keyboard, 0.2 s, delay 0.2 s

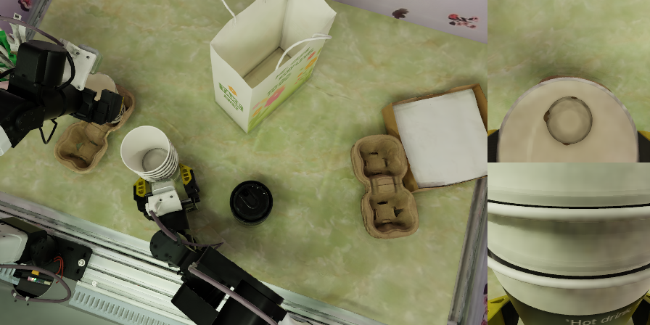R -175 832 179, -27 12 95, 96 -1 28, 72. L -308 762 334, 19 84 50, 93 1 -38, 87. Camera 888, -1 97 24, 100 1 0

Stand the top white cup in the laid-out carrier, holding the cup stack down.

R> x1 L> x2
